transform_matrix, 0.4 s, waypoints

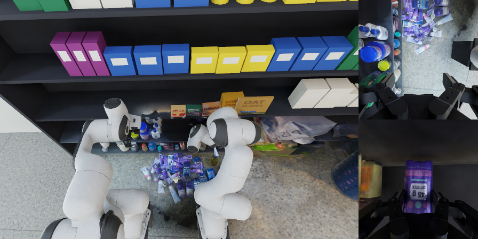R 627 -197 80, 92 -23 -33, 24 97 -2, 49. L 334 231 319, 2 -2 -100, -100 -3 -2, 85. Camera -165 -40 1250, 56 0 -83, -1 -100 0
right matrix: -0.325 0.236 0.916 0.627 0.056 0.972 -0.230 -0.197 -0.944 -0.023 -0.329 0.080; gripper: 0.049
left matrix: 0.029 -0.999 0.022 0.334 -0.999 -0.029 -0.017 0.231 0.017 -0.022 -1.000 0.319; gripper: 0.085

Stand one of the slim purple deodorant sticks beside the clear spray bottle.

right matrix: -0.328 0.232 0.916 0.629 0.059 0.972 -0.226 -0.196 -0.943 -0.020 -0.333 0.077; gripper: 0.009
